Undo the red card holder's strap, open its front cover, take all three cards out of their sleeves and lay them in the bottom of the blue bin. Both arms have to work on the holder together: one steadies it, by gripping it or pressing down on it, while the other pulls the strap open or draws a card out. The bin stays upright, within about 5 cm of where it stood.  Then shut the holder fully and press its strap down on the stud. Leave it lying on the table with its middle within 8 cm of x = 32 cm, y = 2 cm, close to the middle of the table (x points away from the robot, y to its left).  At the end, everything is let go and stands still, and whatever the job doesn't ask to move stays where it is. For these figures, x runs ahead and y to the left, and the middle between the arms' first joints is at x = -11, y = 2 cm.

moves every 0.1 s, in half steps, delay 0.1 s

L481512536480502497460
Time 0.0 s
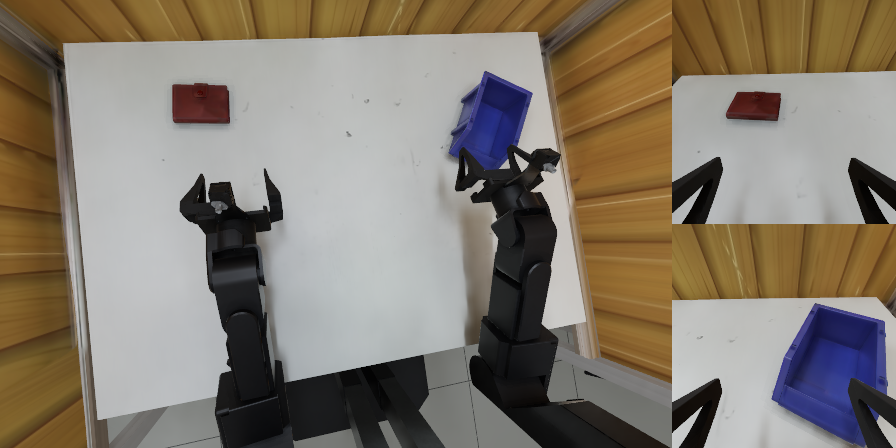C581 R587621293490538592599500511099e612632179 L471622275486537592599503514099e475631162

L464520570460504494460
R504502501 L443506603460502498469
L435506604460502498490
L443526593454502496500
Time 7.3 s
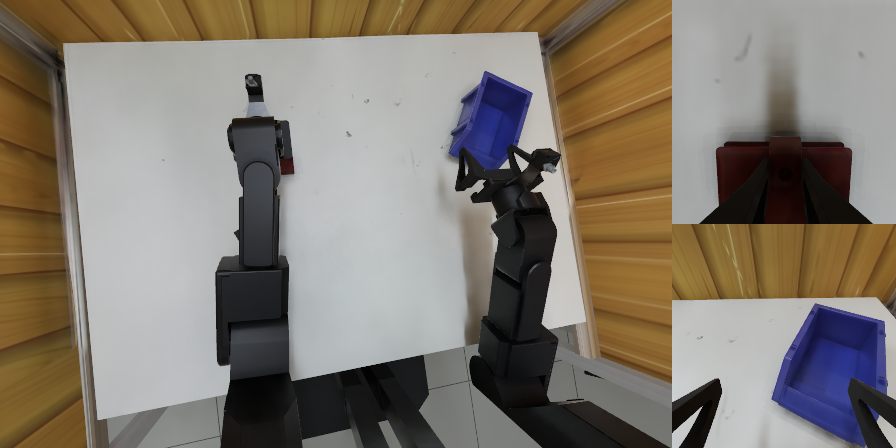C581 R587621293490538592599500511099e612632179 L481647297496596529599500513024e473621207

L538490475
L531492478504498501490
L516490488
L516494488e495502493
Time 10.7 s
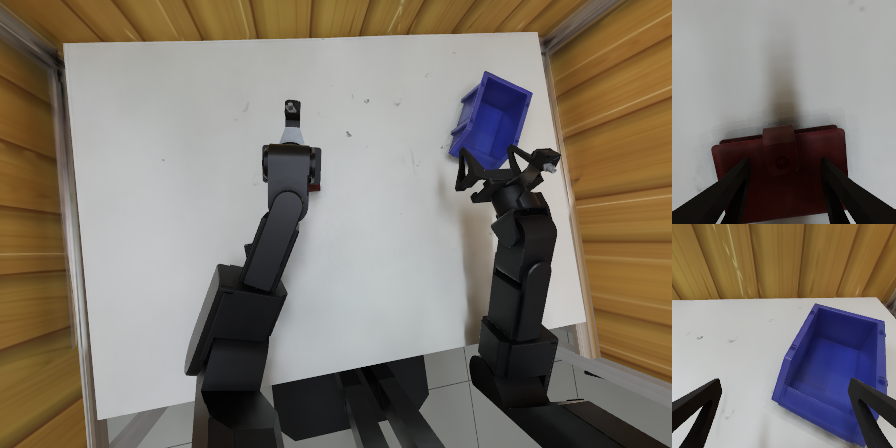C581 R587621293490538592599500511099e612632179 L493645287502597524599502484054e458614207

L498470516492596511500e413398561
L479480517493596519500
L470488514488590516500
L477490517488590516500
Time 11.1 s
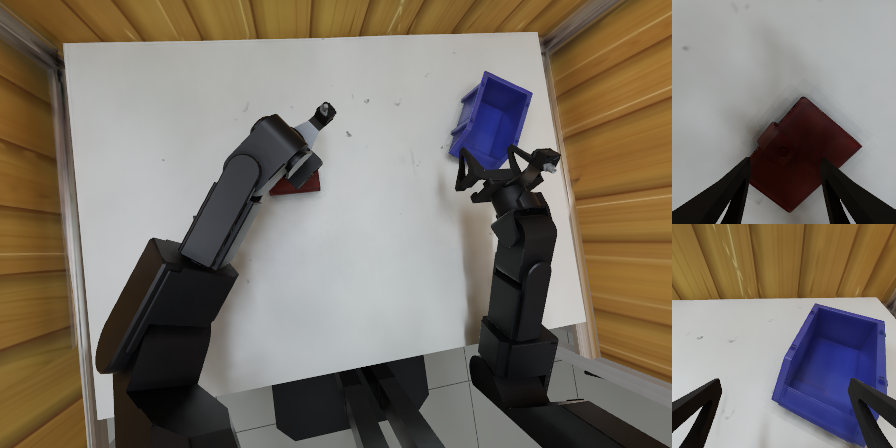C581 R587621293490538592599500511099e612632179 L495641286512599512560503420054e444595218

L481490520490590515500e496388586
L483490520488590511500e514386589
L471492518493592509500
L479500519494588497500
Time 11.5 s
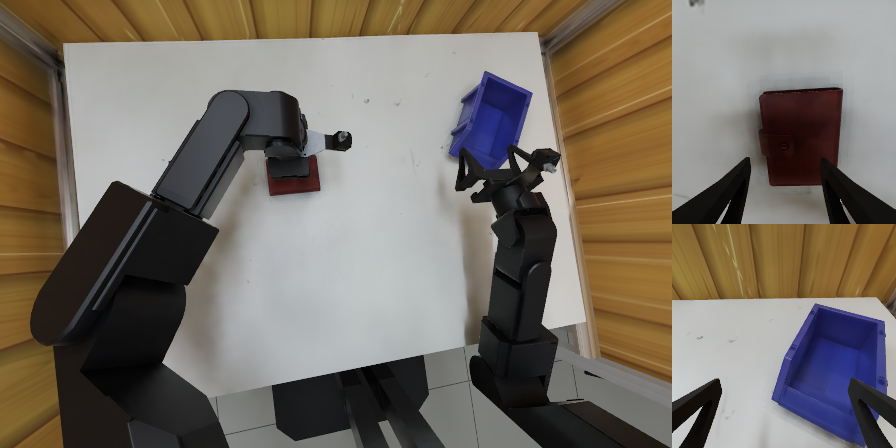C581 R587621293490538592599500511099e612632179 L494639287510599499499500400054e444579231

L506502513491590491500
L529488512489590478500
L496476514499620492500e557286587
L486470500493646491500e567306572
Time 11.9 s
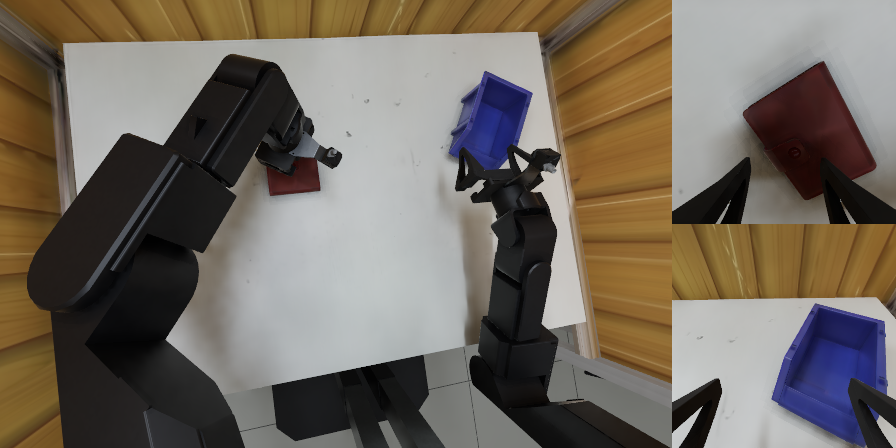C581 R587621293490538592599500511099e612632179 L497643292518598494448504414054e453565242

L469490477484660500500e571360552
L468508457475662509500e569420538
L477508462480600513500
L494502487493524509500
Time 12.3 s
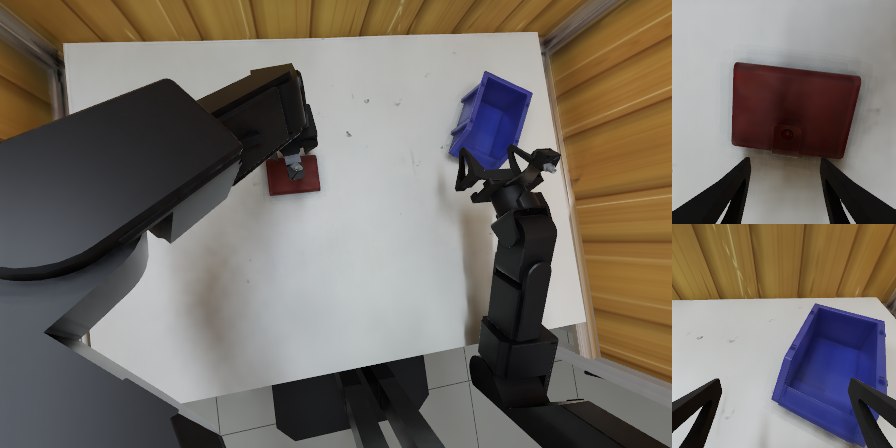C581 R587621293490538592599500511099e612632179 L493644288504596474401501485054e461547249

L503494506
L505492509
L505492509
L505492509
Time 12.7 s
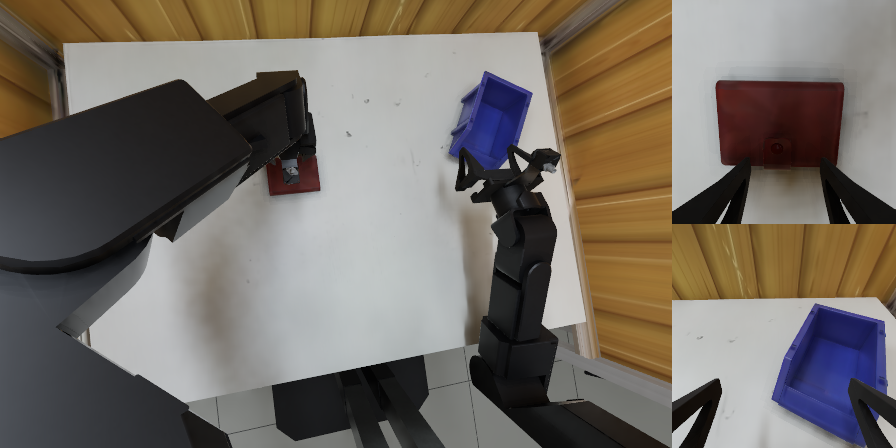C581 R587621293490538592599500511099e612632179 L493644288504596474401500485054e462546250

L507492507
L505492507
L503492506
L502496502
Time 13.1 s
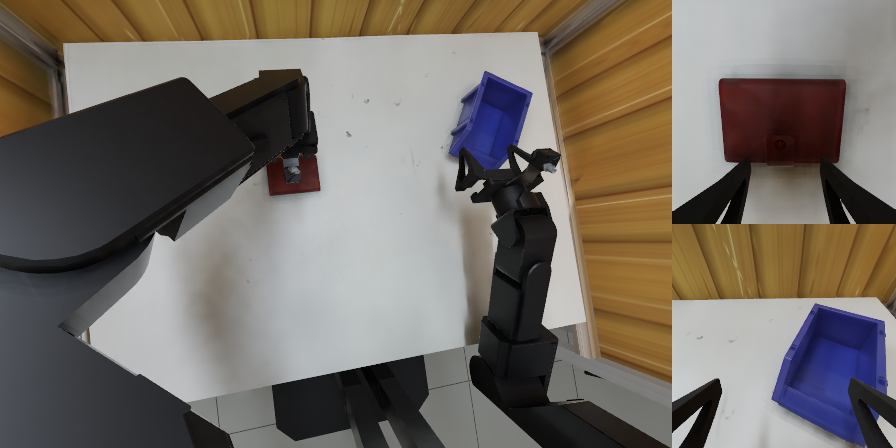C581 R587621293490538592599500511099e612632179 L493643289504597475401500486054e463546250

hold
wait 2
L505508493
L508516489498502498500
L508516487
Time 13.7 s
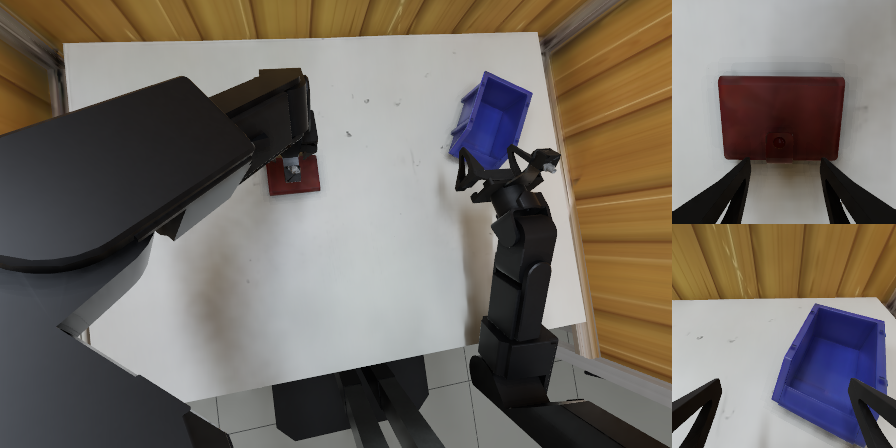C581 R587621293490538592599500511099e612632179 L493643289503597475401500486054e463546250

L506518487e487530492
L506522485e485536492
L516530474495498493500
L499526476494498497500
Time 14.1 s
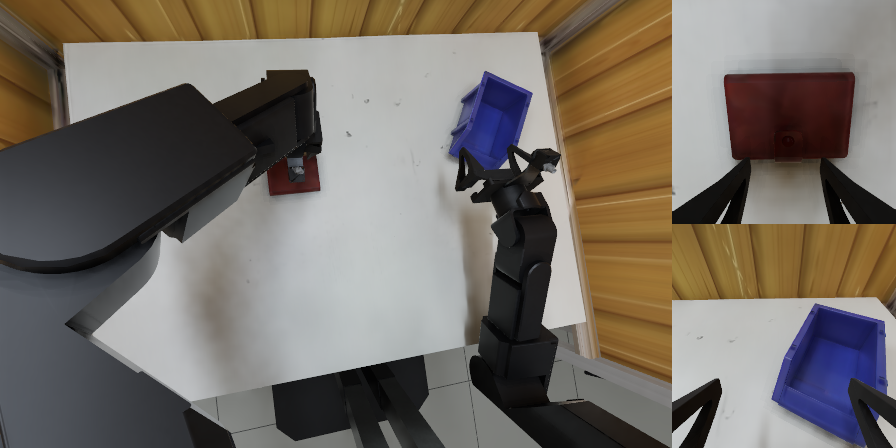C581 R587621293490538592599500511099e612632179 L496645288503597476401500488054e462548250

L494520485
L493524489
L491524489
L493520489e487526492
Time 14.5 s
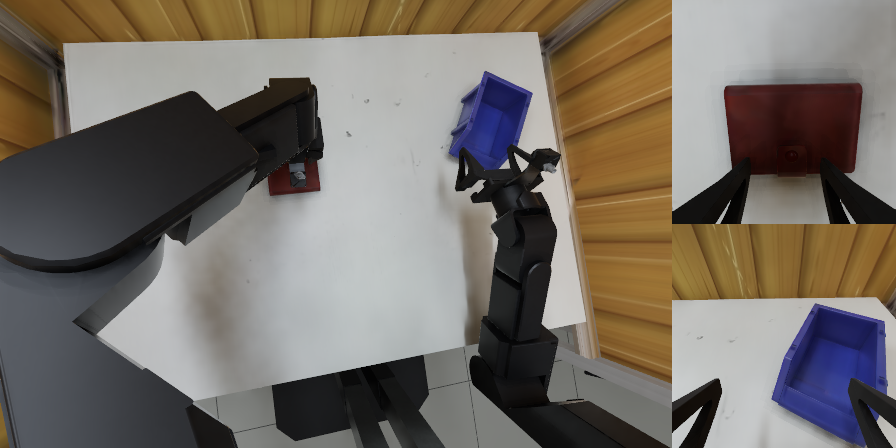C581 R587621293490538592599500511099e612632179 L496646287503597475401500489054e462550250

L493514495e487522492
L495512491497494495500
L487514490496494499500
L487512492496494499500
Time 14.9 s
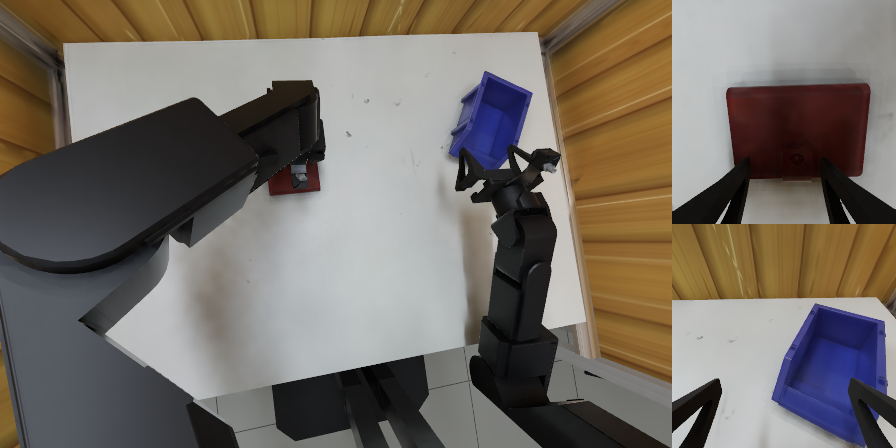C581 R587621293490538592599500511099e612632179 L496647287503597476401501490054e462552249

L491510493
L497506495
hold
hold
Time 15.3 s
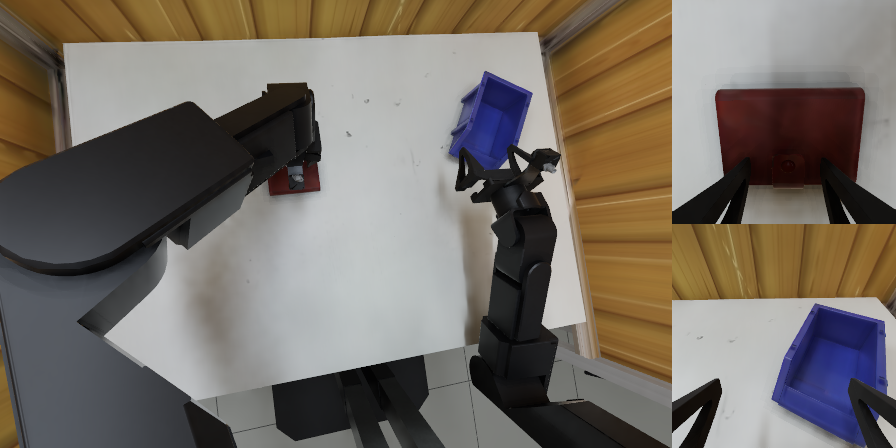C581 R587621293490538592599500511099e612632179 L495648286504597475401501488054e461553249

hold
L498502498500500500460
L498502498500500500460
L502502498500500500470
L502502498500502500487
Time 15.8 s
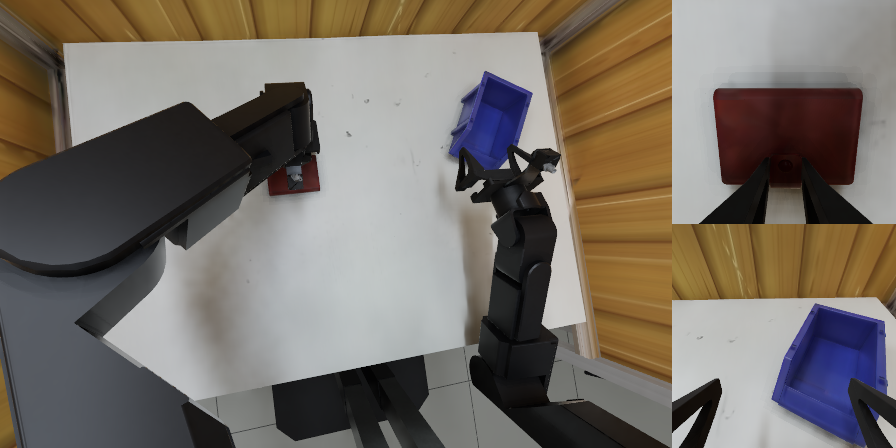C581 R587621293490538592599500511099e612632179 L495648286504597474401500487024e461553249

L504502499500502500487
L502502498500502500487
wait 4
R500500500500500500460 L513494494500474500490
R500500500500500500460 L524488487500450500490
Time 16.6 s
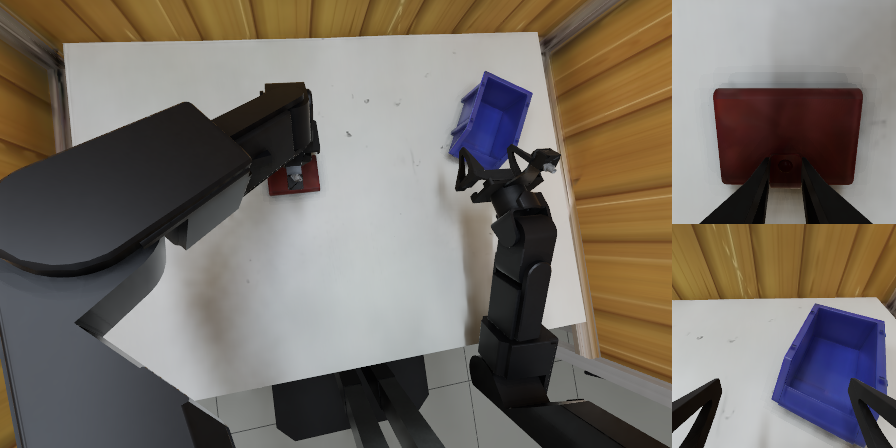C581 R587621293490538592599500511092e613632179 L495648286504597475402500483024e460554249

R474508480496482497460 L534488485500444498490
R449518461493462495475 L539488481501442494490
R445526446491454491491 L538488485501442494490
R449526444489456490500 L538486485501440494490
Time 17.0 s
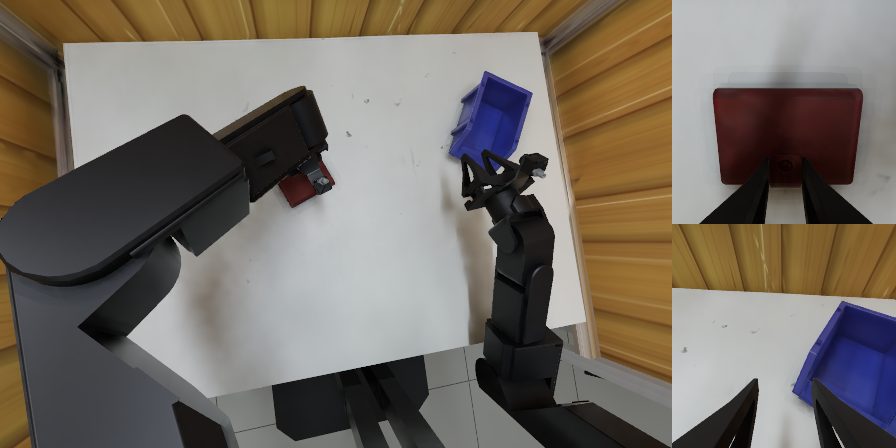C581 R580623289475540588596499528040e617631178 L500648283512597479417498444024e457561245

R445522446491456493500 L540486489501440494490
R441522447493454493500 L546490486501440490490
R445528444491454491500 L553492485502438488490
R445528446489454490500 L528492500504432501490e470528466
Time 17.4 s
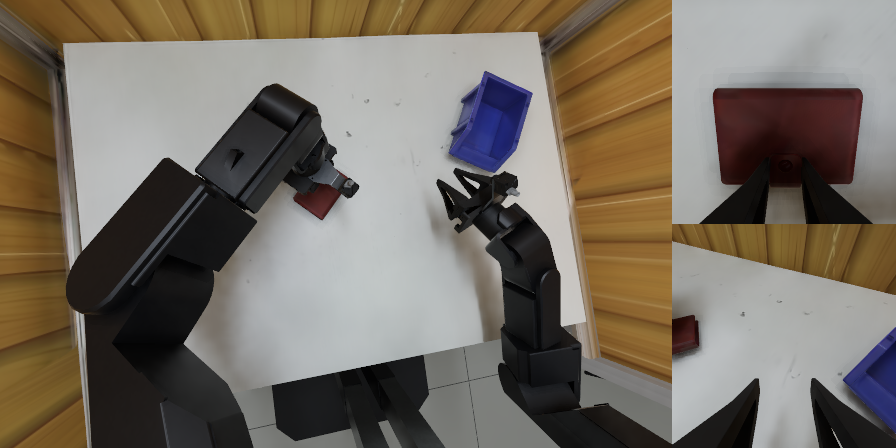C581 R568627278450546573582498557040e627628178 L508647277522596485446499416024e452579236

R445528448489456492500 L523494495500420498490e457510464
R444530452489456492500 L495508479496430514490
R443526458491456493500 L511510463497444506490
R445522460493456491500 L539506465500450500490
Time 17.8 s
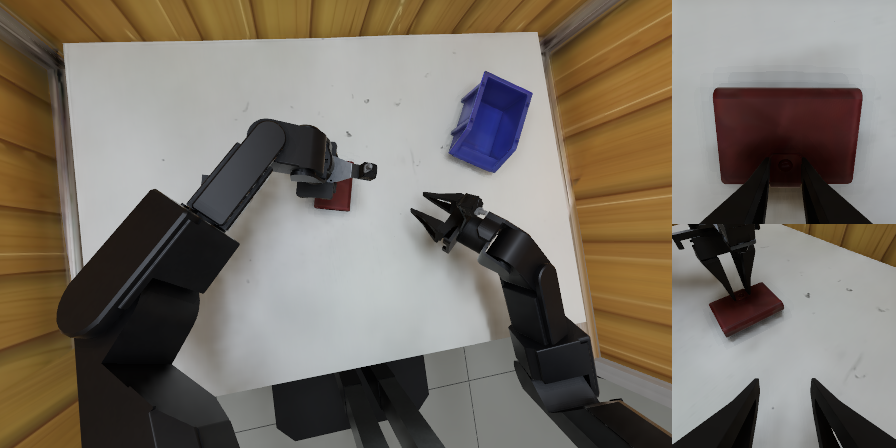C581 R553633265430554547556500583040e633625183 L512648277524597501504500400024e446586228

R440522482495474493500 L540496473503478494490
R434520507498492498500 L525496479501500494490
R425520518 L507496495
R410514512 L504496501
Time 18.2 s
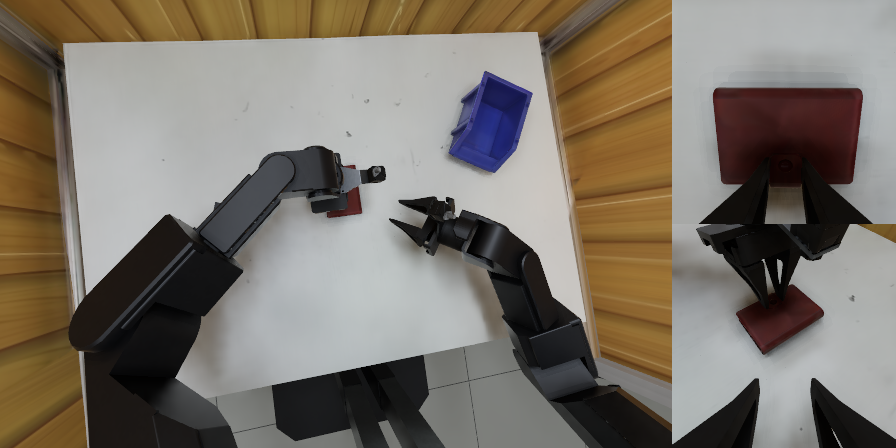C581 R542637263428558538546500589040e629626190 L517648274526597504515500401024e445591224

R415514514 L504496499e497484510
R419514515 L504494501e497482510
R436522513 L502496498
R451530507 L502496502
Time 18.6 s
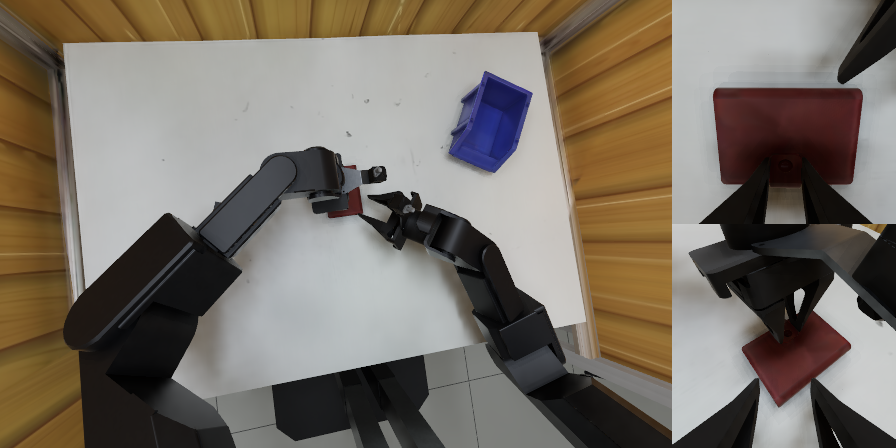C581 R527640266426556538545500589040e619629194 L517648273526596504515500401024e445590225

R479526505 L502496502
R490512503 L502496502
R493496505
R491496505
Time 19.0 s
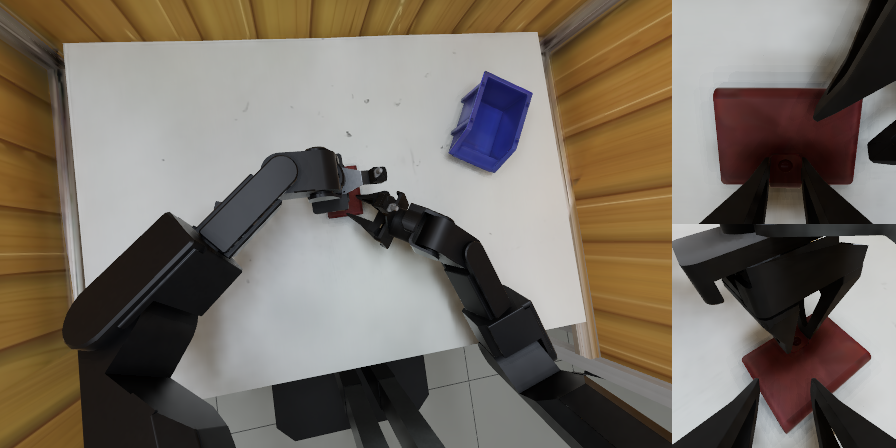C581 R526644266427557537546501589040e616630195 L517648273526597504515500401024e445590225

R491496505
R492496503
R494496501
R496498501
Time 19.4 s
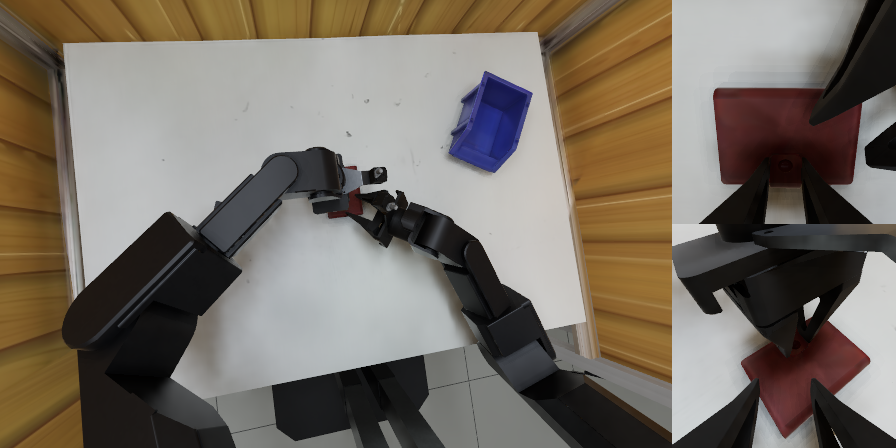C581 R525643266427557537546501589040e615630196 L517648273526597504515500401024e445589225

hold
hold
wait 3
R502512502
R503522505
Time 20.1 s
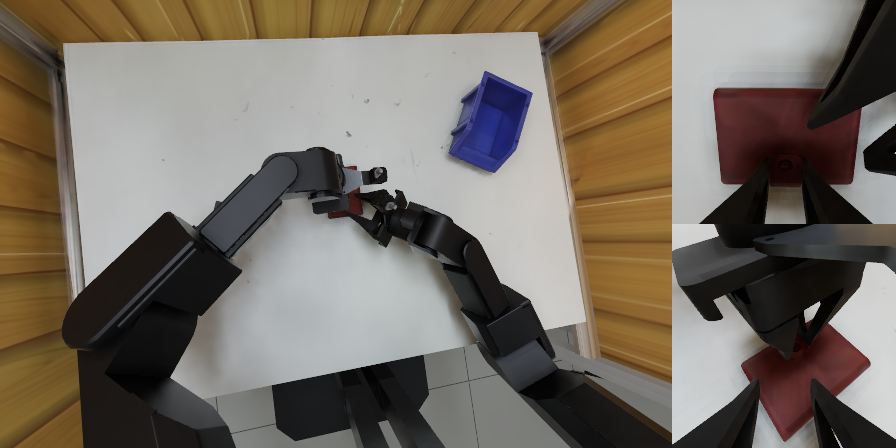C581 R525643267427557537546500589040e615630196 L517648273526597504515500401024e445589225

R508530503
R512528500
R514524498
R517522496
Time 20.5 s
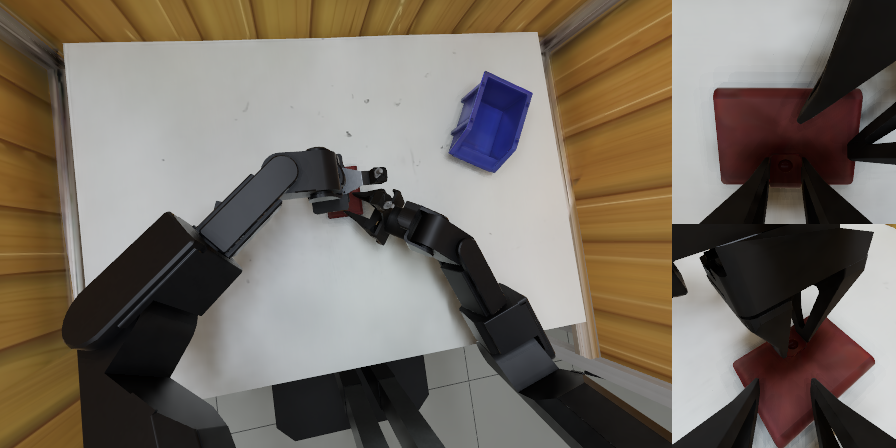C581 R524647268426555538546501589040e615630196 L517648273526597504515500401024e445589225

R517522494
R521526493
R525528493499498494500
R529532492497498494500
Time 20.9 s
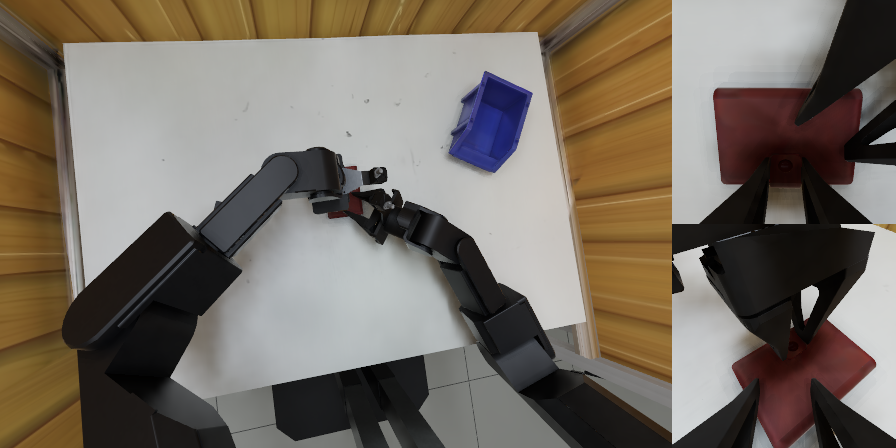C581 R524647268425554538545501589040e615630196 L517648273526597504515500401024e445589225

R529530494497500494500
R527530494495502491500
R527530494495502491500
R525530493495500491500
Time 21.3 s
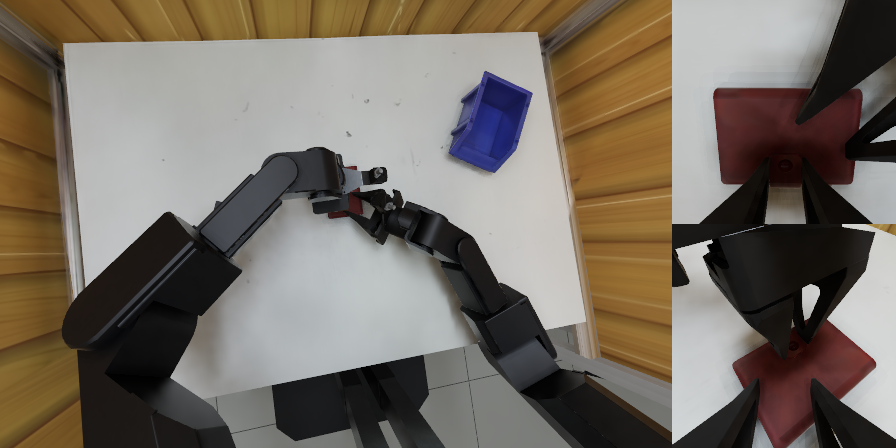C581 R524647268424553538545500590040e616630196 L517648273526597504514500401024e444589225

R525530493495500493500
R525530493495502493500
R525530493495502493500
R525530493495502493500
R523528493495502493500
R523530493495502491500 L498496500502500484490
R523530493495502493500 L498494500504500468490
R523528493495500493500 L496496497503498462490
R521530491495500493500 L494500499503496462490
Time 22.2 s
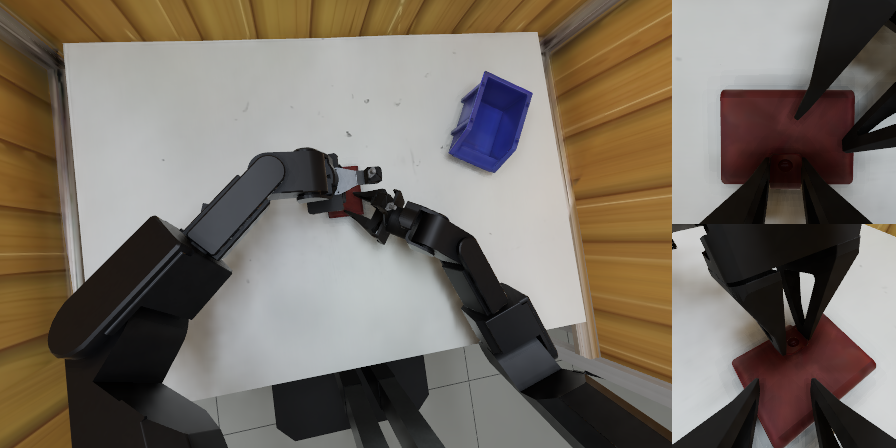C581 R525647268424553538545500590040e616630196 L518646273539592506513501401024e441589222

R521530493495502493500 L492502499503496462490
R521530493495502493500 L494502499503496462490
R521530493495500493500 L492502499503496462490
R521530493495500493500 L494502499501496462490
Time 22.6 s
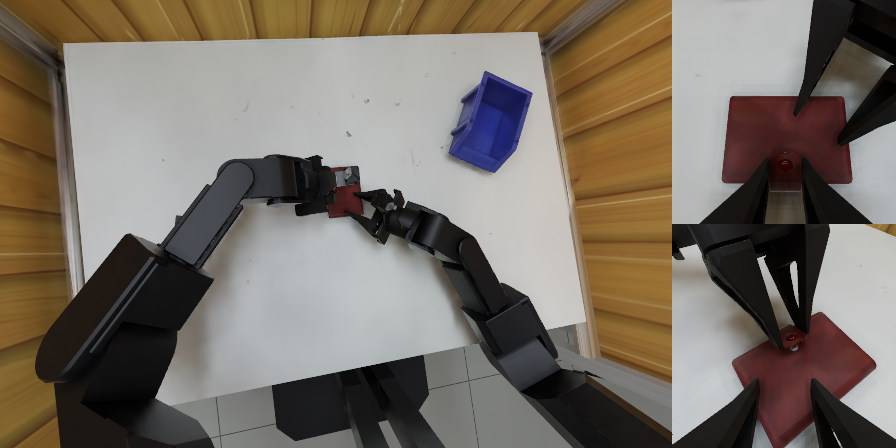C581 R525647268424553538545500590040e616630196 L517645273566575509513501401024e437592215

R521530493495502493500 L494504499501496462490
R521530493495502493500 L492504501501496462490
R521530493495502493500 L494504499502496460490
R521530493495502493500 L494506501501496462490
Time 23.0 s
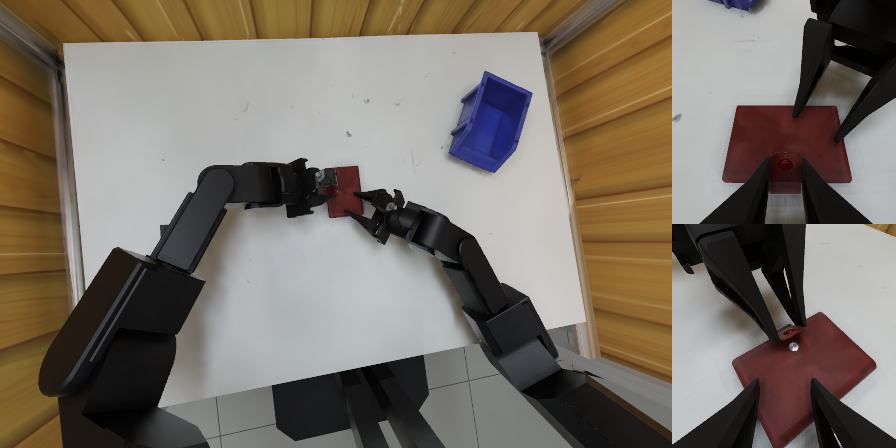C581 R525647268424553538545499590040e616630196 L516644273584554511512501401024e436594211

R519530491495500493500 L496508499499496478490
R521530491495500493500 L500508502499496494490
R521530493495502493500 L502506500
R521530493495502493500 L502506498
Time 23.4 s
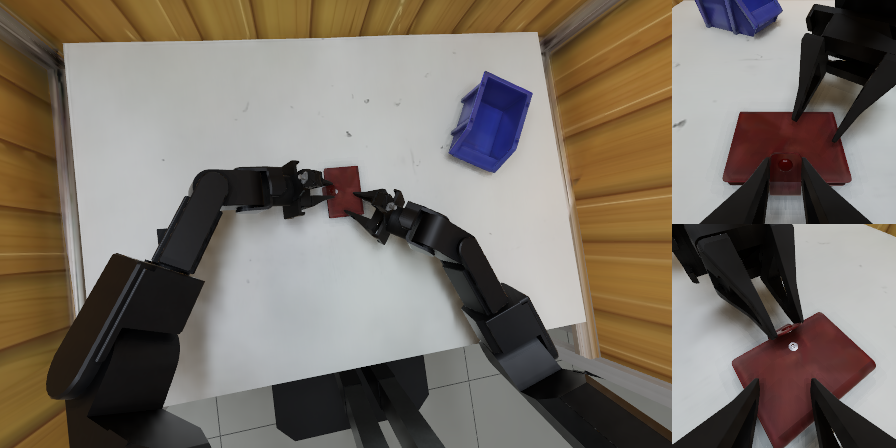C581 R525647268424553538545500590040e616630196 L515644273588546512513500401024e436596210

R521530493495500493500 L500506498
R521530493495502493500 L500506498
R521530493495502493500 L502506498
R519530491495502493500 L502504498
R519530493495502493500 L502504498
